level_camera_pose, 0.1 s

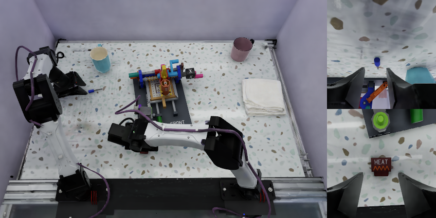R -78 894 340, 2 85 53, 100 1 -4, 69. L -360 910 599, 26 96 6, -26 1 97, 41. Camera 949, 0 88 48, 100 0 0
R481723335502585553600501496069 L410727400526596506474501597041

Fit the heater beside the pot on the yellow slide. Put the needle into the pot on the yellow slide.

R482730337501584554600501495070 L412730402524597509473498596039
